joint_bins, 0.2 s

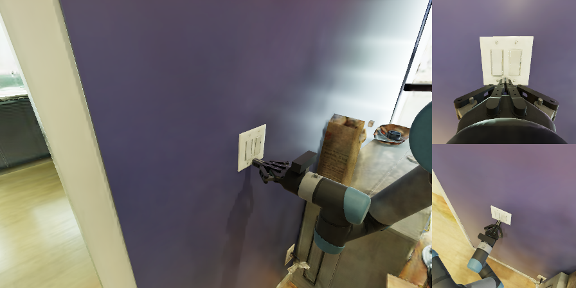R joints -217 -69 133 -244 -65 0, 580 -137 324, 98 -20 -1, -20 -98 -1, 1. Camera 341 439 688, 52 -74 -44, -82 -57 -1

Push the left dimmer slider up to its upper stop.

128 128 128 128 128 128 0
